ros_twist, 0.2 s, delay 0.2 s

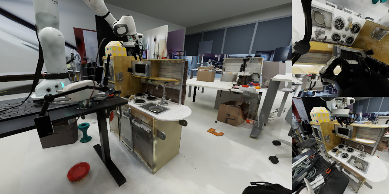R 623 -21 423, 40 17 -90, -30 95 5, 49. Camera -49 -955 404, 60 74 -29, 78 -63 0

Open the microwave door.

twist: {linear: {x: 0.093, y: -0.022, z: -0.073}, angular: {x: -0.03, y: -0.09, z: 0.07}}
gripper: {position: 0.048}
